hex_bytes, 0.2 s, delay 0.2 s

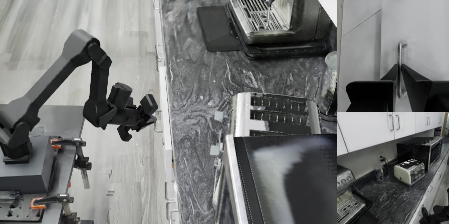R -52 988 1035, 71 54 45, 58 -81 5, 6. Camera 864, 0 68 74, 100 0 0

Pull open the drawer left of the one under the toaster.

82B7AC7A181680781BFFF
